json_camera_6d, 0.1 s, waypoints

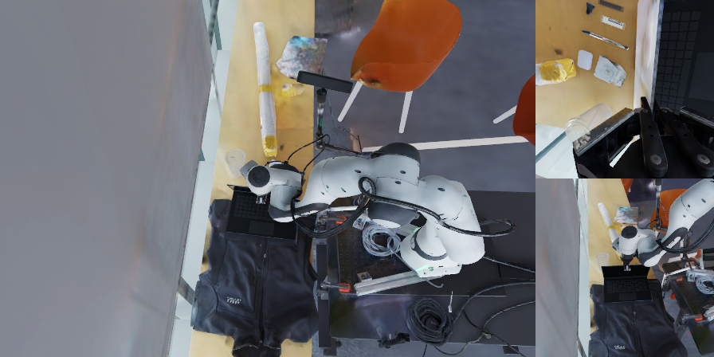R -18 44 1550, 3 15 99, -10 98 -14, 5. Camera 1590, 0 -45 -89
{"arm": {"position": [-0.018, 0.044, 1.550], "rotation": [0.995, 0.093, -0.048, -0.099, 0.985, -0.143], "gripper": 0.005}}

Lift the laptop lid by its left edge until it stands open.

{"arm": {"position": [-0.009, 0.007, 1.562], "rotation": [0.995, 0.092, -0.045, -0.102, 0.920, -0.378], "gripper": 0.000}}
